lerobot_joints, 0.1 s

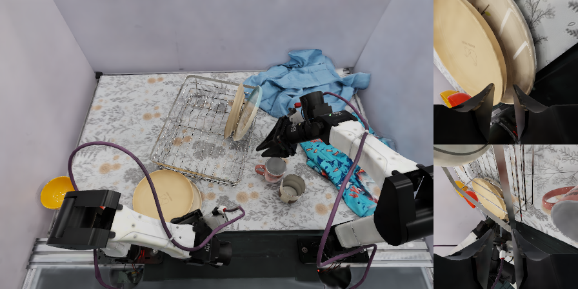R joints 14 84 59 -37 -39 50, 267 -104 159, 20 70 -69, -34 -61 -72, 24. L joints -96 89 43 -61 -37 -38, 74 161 43, 63 18 -75, -65 -39 -65, 25. Camera -128 22 849, 52 2 -86, 0 -100 -2
{"right_j1.pos": 14.3, "right_j2.pos": 83.8, "right_j3.pos": 59.1, "right_j4.pos": -36.9, "right_j5.pos": -39.4, "right_j6.pos": 50.5, "right_grip.pos": 26, "left_j1.pos": -95.8, "left_j2.pos": 89.1, "left_j3.pos": 42.9, "left_j4.pos": -61.1, "left_j5.pos": -37.5, "left_j6.pos": -38.1, "left_grip.pos": 27}

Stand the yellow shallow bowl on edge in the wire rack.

{"right_j1.pos": 14.3, "right_j2.pos": 83.8, "right_j3.pos": 59.1, "right_j4.pos": -36.9, "right_j5.pos": -39.4, "right_j6.pos": 50.5, "right_grip.pos": 26, "left_j1.pos": -94.1, "left_j2.pos": 90.0, "left_j3.pos": 40.8, "left_j4.pos": -57.0, "left_j5.pos": -38.2, "left_j6.pos": -36.2, "left_grip.pos": 28}
